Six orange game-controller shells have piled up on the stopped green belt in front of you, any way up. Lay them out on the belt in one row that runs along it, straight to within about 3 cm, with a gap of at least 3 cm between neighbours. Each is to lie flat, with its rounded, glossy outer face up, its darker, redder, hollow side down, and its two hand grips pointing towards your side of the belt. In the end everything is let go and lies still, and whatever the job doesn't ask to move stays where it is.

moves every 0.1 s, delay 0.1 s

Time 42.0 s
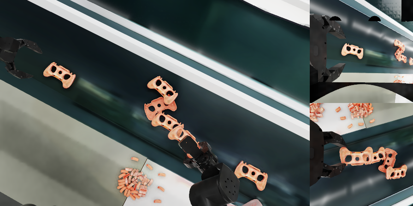C581 R541750233489599512573500569069e538646150 L374741328540591489470502405102e316662262

R532502482500493501490
R533502485501493501490
R535502488501493500490
R535503490500493500490
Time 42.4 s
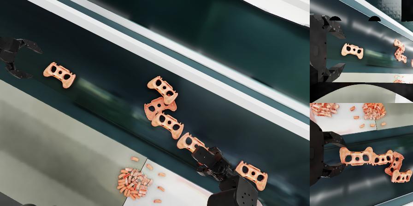C581 R553750227487598511564500577069e539647144 L374741328540591489470502405102e316662262

R535504492500492500490
R535505493500492500490e500514507
R533505493500493500490e499516510
R520504497500497501490
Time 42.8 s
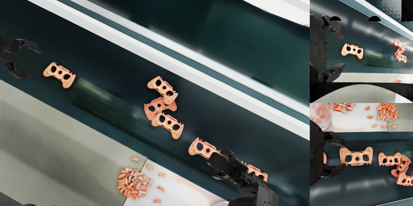C581 R567751224485598510554500584069e539651145 L374741328540591489470502405102e316662262

R514510498500498500490
R510514500500497500490
R510514497
R505513499500499500490
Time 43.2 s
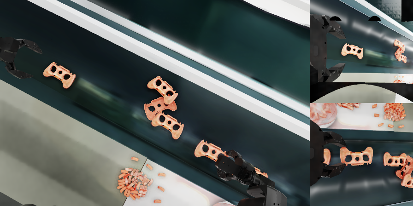C581 R573755222484598510551499586069e538655149 L374741328540591489470502405102e316662262

R501512500
R499511500
R499509501
R499509501
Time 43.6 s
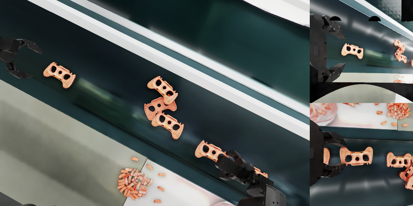C581 R574759222484598510550499587069e538657151 L374741328540591489470502405102e316662262

R499507501
R499507501500499500533
R499507502500499500533
R499505501500500500530
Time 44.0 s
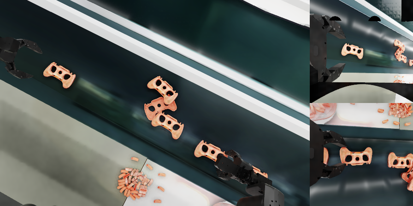C581 R574761222484598510550499587078e538659152 L374741328540591489470502405102e316662262

R499502501500500500515
hold
hold
hold
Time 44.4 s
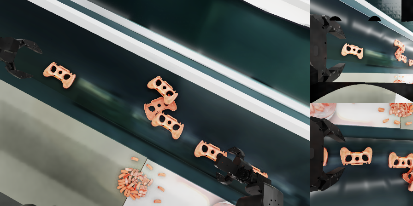C581 R574762222484598510550499587102e538659153 L374741328540591489470502405102e316662262

hold
R500494500
R500488500
R499479503
R496474505
R486478511499500499500
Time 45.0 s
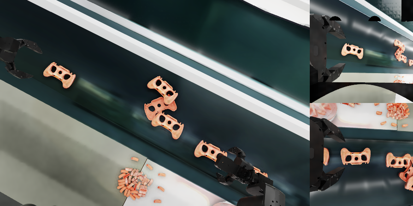C581 R573757223484598509550500587102e538657151 L374741328540591489470502405102e316662262

R479485515499501498500
R472491518499500497500
R473493518499500497500
R472493519498500498500
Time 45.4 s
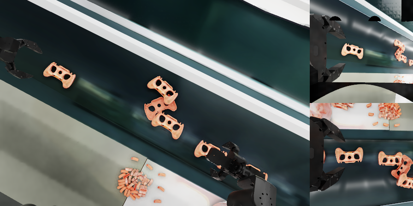C581 R564752228487599508551500586102e538652150 L374741328540591489470502405102e316662262

R470493520499500498500e499499508
R470493521499499498500e498501509
R469495520499499498500
R470495519499500498500
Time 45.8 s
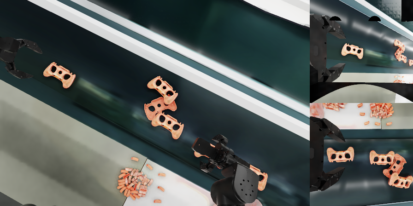C581 R554750236490599505552500586102e538650154 L374741328540591489470502405102e316662262

R470494520499500498500
R471493521499500498500
R470493521499499498500
R472493519499500497500
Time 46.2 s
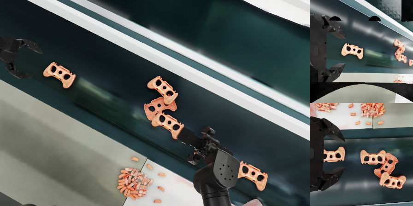C581 R542748243493600503553501585102e536649161 L374741328540591489470502405102e316662262

R475494517
R481495514499499499500e495503514
R486496511e495504512
R487499509499500499500
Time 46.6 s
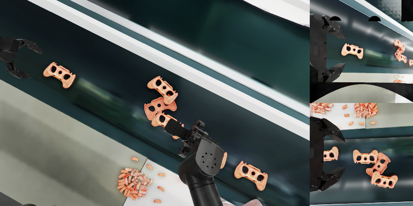C581 R533746249496600502552501585102e534649168 L374741328540591489470502405102e316662262

R489499507
R491498506
R493499505500501499500
R494499504
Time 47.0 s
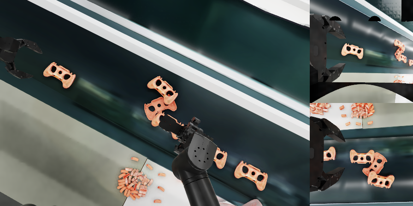C581 R530745252497600501553501585102e532649171 L374741328540591489470502405102e316662262

R493499504
R494499504
R493499505
R495500503
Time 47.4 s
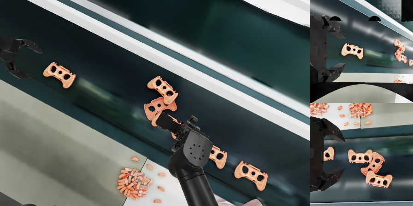C581 R527745254497600501553501585102e531649173 L374741328540591489470502405102e316662262

R498500502
hold
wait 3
R500505500
R500510500499500499500
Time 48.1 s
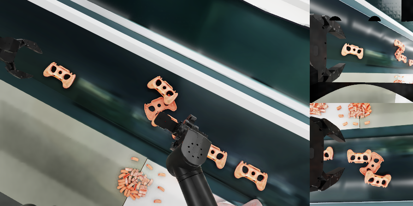C581 R526745254497600501553501585102e531649174 L374741328540591489470502405102e316662262

R499521500
R499530500499500498500
R499534498
R498533499
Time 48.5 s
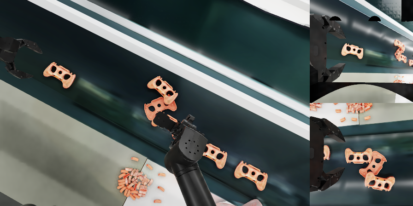C581 R526753255499600500553500585102e529653177 L374741328540591489470502405102e316662262

R499526499499500499500
R499521499
R499513500500500499460
R501508499500500500460
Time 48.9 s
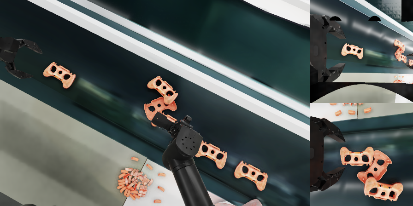C581 R525763255500600500554500584100e528658179 L374741328540591489470502405102e316662262

R501503499500500500460
R501501499500500500460
R501500499500500500468
R501500499500500500468
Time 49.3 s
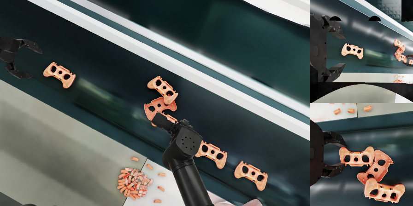C581 R525764255500600500554500584068e528659179 L374741328540591489470502405102e316662262

R501498497500500499468
R501495495
R501486493
R502477492
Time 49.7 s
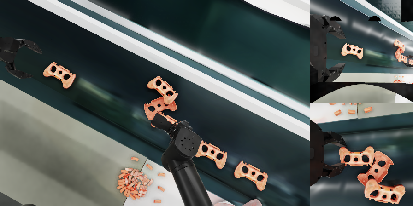C581 R525763253501600499554500584068e528658178 L374741328540591489470502405102e316662262

R502470495
R501468498e506488490
R501474500e505493492
R500482501
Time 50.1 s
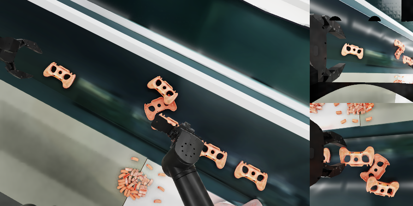C581 R525753251501600499554500584068e531653174 L374741328540591489470502405102e316662262

R501491500
R501495501
R501498500
hold
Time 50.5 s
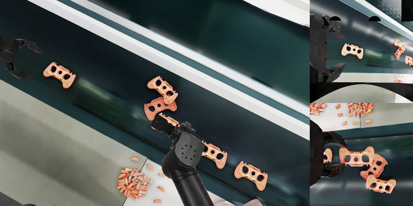C581 R525750251501600499554500584068e531652173 L374741328540591489470502405102e316662262

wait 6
R502501498500499501490
R504503496
R509506490499497501490
R511509486499496501490
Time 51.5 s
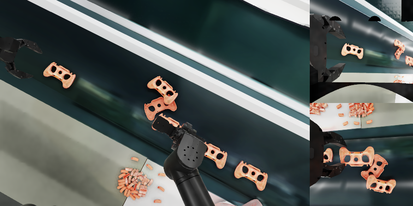C581 R526750250500600500552500586068e532652172 L374741328540591489470502405102e316662262

R511515487499497500490
R507518491
R503517493499499501490
R503515495
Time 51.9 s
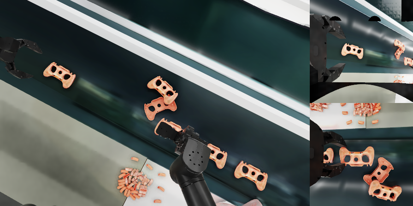C581 R529755246499600499548501588068e533654169 L374741328540591489470502405102e316662262

R502514497
R501513498
R499511499
R499510500
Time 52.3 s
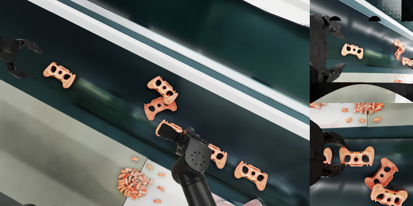C581 R530759246499600499548502588068e533656168 L374741328540591489470502405102e316662262

R499509499
R500509499500500500533
R499509500500500500533
R499506500500500500530
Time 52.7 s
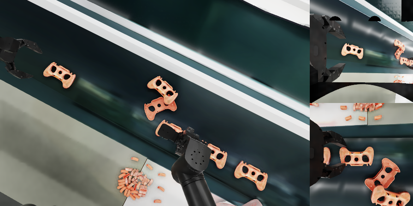C581 R531762245499600499548501588078e533657169 L374741328540591489470502405102e316662262

R499503500500499500515
R499502500
R500502499
R500502499
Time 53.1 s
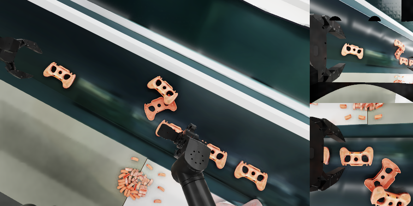C581 R530763246499600499548501588102e533658169 L374741328540591489470502405102e316662262

R500502499
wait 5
R499494500
R500487500
R499477506501501501500
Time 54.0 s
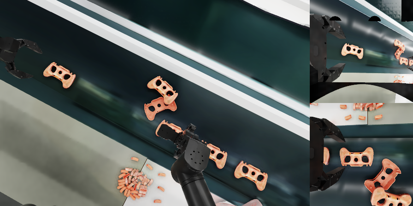C581 R530762245499600499548502588102e533657169 L374741328540591489470502405102e316662262

R499472511502503502500
R496477522505505504500
R494484529506506506500
R492491532506507507500
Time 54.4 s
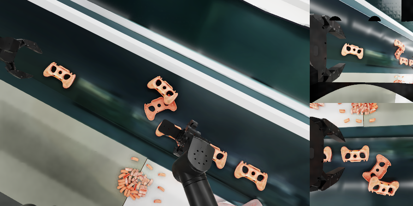C581 R529754251494600503552500586102e533655170 L374741328540591489470502405102e316662262

R491493534506508507500
R491494534506508507500
R491493534507507507500
R491494534507507508500e492514511
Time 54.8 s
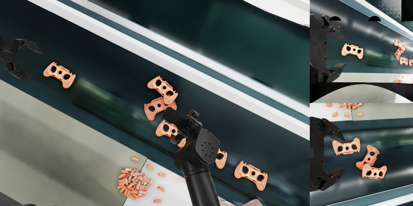C581 R526751264486598513561499579102e530658175 L374741328540591489470502405102e316662262

R491494534506508508500e490515513
R490495532506508507500
R490495528506506506500
R494496520504505505500
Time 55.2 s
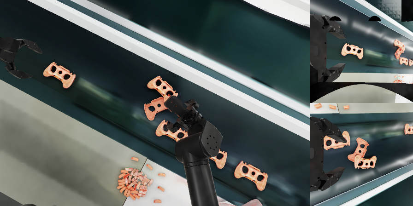C581 R523748278478595524569498573102e527662180 L374741328540591489470502405102e316662262

R495497516503504504500
R496496515503503504500
R495497514502503503500
R497498511502503503500
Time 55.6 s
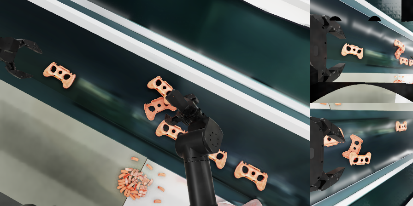C581 R521747284475592529573498569102e524664183 L374741328540591489470502405102e316662262

R496498509502502502500
R499498506
R497498506501501502500
R497498507501502502500
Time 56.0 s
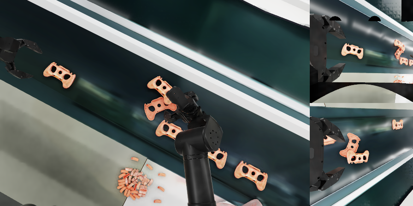C581 R520747288474591532574498567102e523665184 L374741328540591489470502405102e316662262

R498498507501502502500
R498498505
R499499502
hold
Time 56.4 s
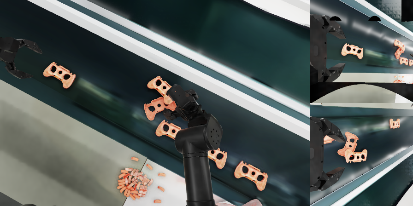C581 R520746290473590533576499565102e522665186 L374741328540591489470502405102e316662262

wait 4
R498503502
R497507503
R494515506501500501500
R493521508
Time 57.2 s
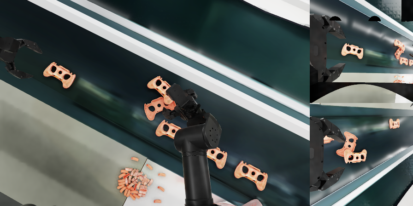C581 R518748291472590534576499566102e520666187 L374741328540591489470502405102e316662262

R492524507
R492522508
R495517506
R496513503
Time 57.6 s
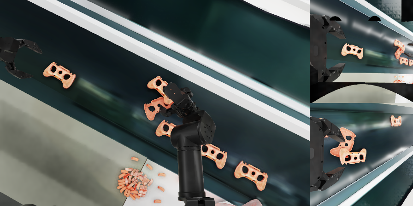C581 R515756294471589534576499565102e516671191 L374741328540591489470502405102e316662262

R499508502500500499460
R500506501500500499460
R500503500500500500460
R502503499500500500460
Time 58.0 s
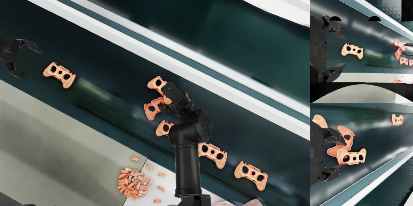C581 R514758296471589534575499566075e513672192 L374741328540591489470502405102e316662262

R503505497500500499468
R503505497499500499468
R503501496499501499468
R504497496
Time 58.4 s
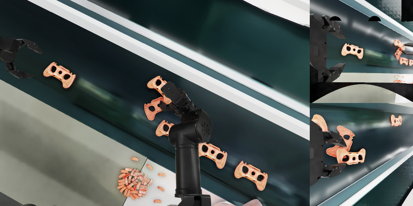C581 R514758296471589535575499566069e514672192 L374741328540591489470502405102e316662262

R504486496
R503475498
R502472502
R502477502
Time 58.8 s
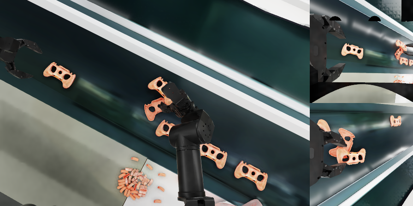C581 R515753294472590534576500565069e516670190 L374741328540591489470502405102e316662262

R501487501
R501493502
R500496502
R501496502
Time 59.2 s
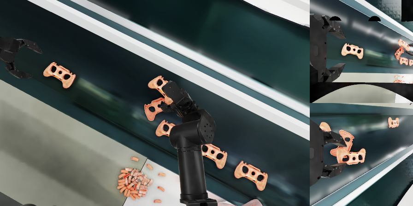C581 R515749294472590534576499565069e518667190 L374741328540591489470502405102e316662262

R500496502
R500496502
R500497502
R500498501
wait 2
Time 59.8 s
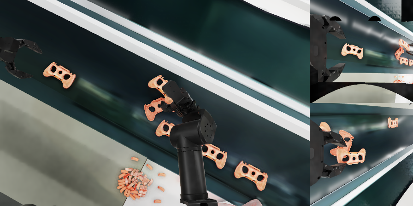C581 R515749295472589534576499565069e518667190 L374741328540591489470502405102e316662262

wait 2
R496500500500499500490
R491500500
R480501499501497501490
R471501499502496501490
R466504498501495502490
